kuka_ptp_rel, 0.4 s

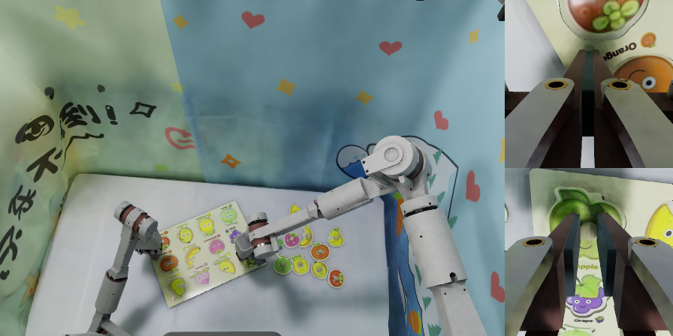R joints 8 101 -34 -94 -88 -51 73, 381 -13 31, 5 8 -100, -50 86 4, 11. L joints -101 -97 122 -122 -1 134 -32, 393 260 21, 0 -1 -100, -4 -100 1, 0. Camera -12 -49 1252, 49 2 -87, 0 -100 -2

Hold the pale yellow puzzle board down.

R: PTP_REL {A1 -2.78, A2 1.44, A3 3.40, A4 5.77, A5 4.18, A6 -7.36, A7 -5.79}
R: GRIP(0.0)
